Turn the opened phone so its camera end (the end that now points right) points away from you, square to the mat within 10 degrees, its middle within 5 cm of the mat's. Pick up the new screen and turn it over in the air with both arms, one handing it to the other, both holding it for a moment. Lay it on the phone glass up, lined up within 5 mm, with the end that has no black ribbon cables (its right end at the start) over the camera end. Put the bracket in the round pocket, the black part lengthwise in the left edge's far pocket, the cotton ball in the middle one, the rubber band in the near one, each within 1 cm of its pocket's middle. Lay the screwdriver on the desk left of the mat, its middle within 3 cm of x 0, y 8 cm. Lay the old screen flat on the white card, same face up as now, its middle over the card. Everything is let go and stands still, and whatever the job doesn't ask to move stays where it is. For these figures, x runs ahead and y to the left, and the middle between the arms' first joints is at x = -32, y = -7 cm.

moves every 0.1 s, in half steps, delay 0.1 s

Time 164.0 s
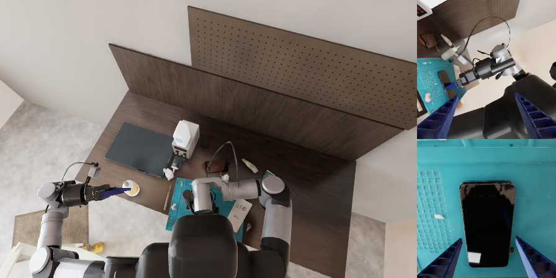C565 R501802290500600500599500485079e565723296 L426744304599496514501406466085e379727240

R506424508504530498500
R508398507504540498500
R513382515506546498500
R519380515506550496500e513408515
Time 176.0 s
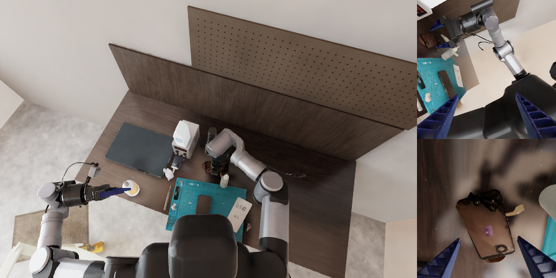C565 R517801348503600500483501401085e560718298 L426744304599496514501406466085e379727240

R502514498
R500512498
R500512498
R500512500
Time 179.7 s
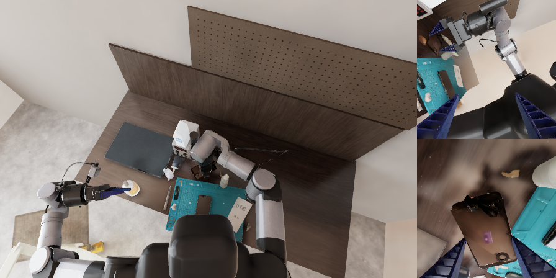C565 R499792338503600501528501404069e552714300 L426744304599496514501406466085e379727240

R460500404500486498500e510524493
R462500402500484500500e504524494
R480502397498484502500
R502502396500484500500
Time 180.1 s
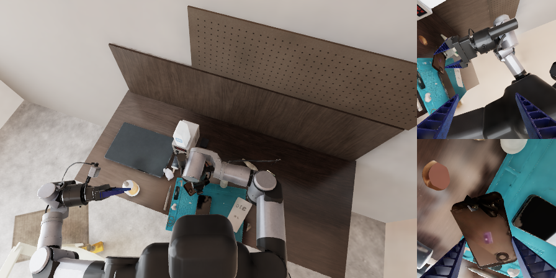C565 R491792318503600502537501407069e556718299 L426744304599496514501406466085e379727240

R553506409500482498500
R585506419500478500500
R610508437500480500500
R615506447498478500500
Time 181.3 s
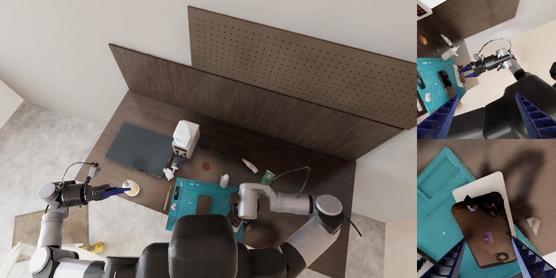C565 R542798287502600503568501426069e605712276 L426744304599496514501406466085e379727240

R500526498e498526494
R500522498e500524494
R500512498500500500517
R500502500500500500517
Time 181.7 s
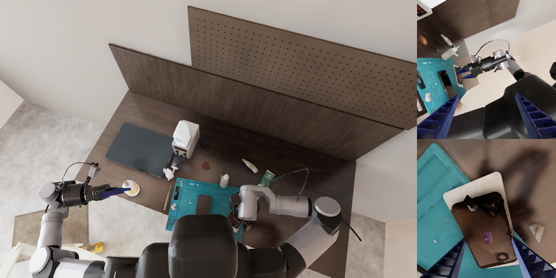C565 R542803287502600503568501426071e605715274 L426744304599496514501406466085e379727240

R500500500500500500511
hold
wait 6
R502480500
R502458500502500498500
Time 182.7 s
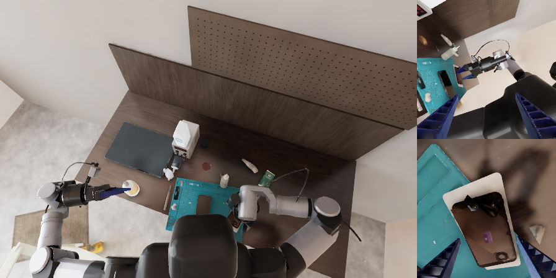C565 R542802286502600503568501426084e605714274 L426744304599496514501406466085e379727240

R515426509506500496500
R523402515506498494500
R546402531508500494500
R563410544508500496500
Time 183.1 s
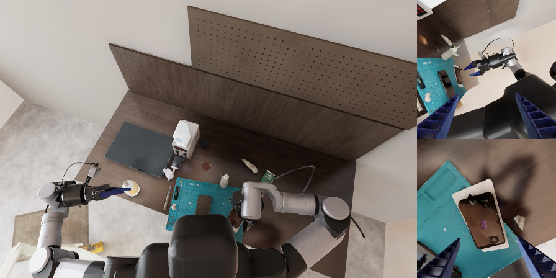C565 R546787288505600504568500426084e607705273 L426744304599496514501406466085e379727240

R579424551508500494500
R586432557510502493500e529446444
R588440555508502494500e523456447
R587446553506502494500
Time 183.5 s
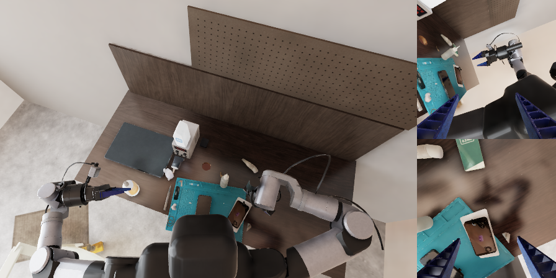C565 R562772298510599510569500427084e613692263 L426744304599496514501406466085e379727240

R567460540504504496500
R548472529
R523486513
R508494506
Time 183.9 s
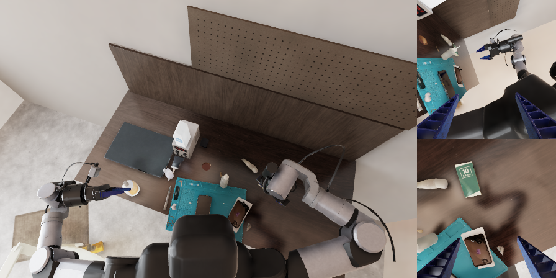C565 R574764305512599512568500427084e615686257 L426744304599496514501406466085e379727240

hold
hold
hold
hold
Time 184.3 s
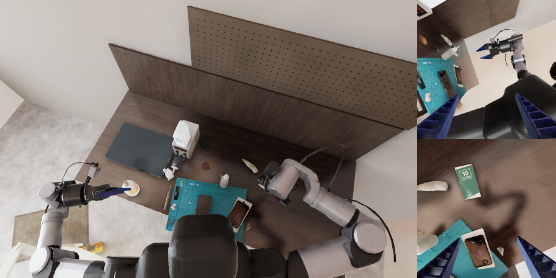C565 R575764305512599511568500426084e615686257 L426744304599496514501406466085e379727240

hold
hold
hold
hold
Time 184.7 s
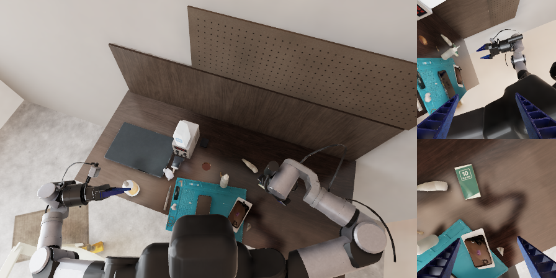C565 R575764305512599511568500426084e615686257 L426744304599496514501406466085e379727240

hold
hold
hold
hold
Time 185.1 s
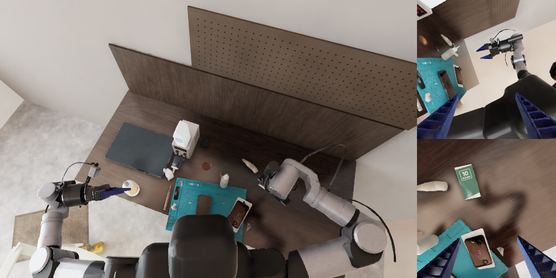C565 R575764305512599511568500426084e615686257 L426744304599496514501406466085e379727240

done
